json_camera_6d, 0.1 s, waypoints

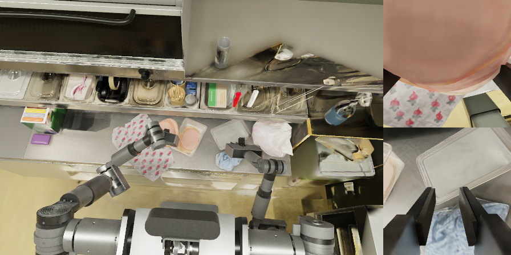R 216 85 1264, -21 -23 95, 97 8 24, 21. L -128 79 1286, 10 28 95, 96 24 -17, 74. Camera 1315, 0 -38 -92
{"right": {"position": [0.216, 0.085, 1.264], "rotation": [0.129, -0.971, -0.202, 0.968, 0.079, 0.237], "gripper": 0.021}, "left": {"position": [-0.128, 0.079, 1.286], "rotation": [0.273, -0.930, 0.246, 0.957, 0.237, -0.167], "gripper": 0.074}}

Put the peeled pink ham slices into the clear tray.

{"right": {"position": [0.217, 0.085, 1.263], "rotation": [0.129, -0.969, -0.213, 0.968, 0.077, 0.239], "gripper": 0.021}, "left": {"position": [-0.068, 0.079, 1.290], "rotation": [0.618, -0.772, 0.152, 0.781, 0.578, -0.238], "gripper": 0.055}}
